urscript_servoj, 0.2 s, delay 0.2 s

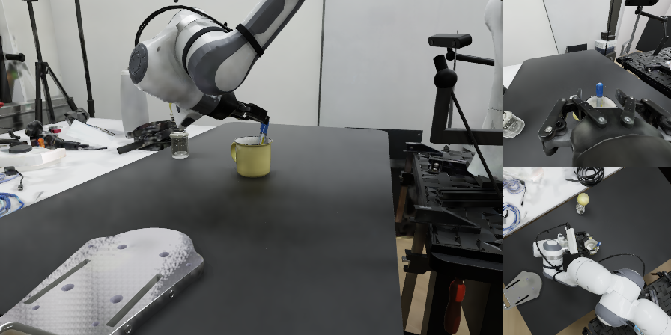R joints 18 52 7 -80 -47 76 -30, 559 34 140, -31 -87 -38, -94 35 -2, 80. Camera 255 865 283, 34 -90 -29, -94 -35 0
servoj([0.3205, 0.9054, 0.1262, -1.3917, -0.8195, 1.3267, -0.5310])
rq_move(24)

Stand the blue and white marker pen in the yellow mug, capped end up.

servoj([0.3593, 0.8701, 0.1302, -1.3169, -0.8074, 1.2189, -0.6035])
rq_move(1)
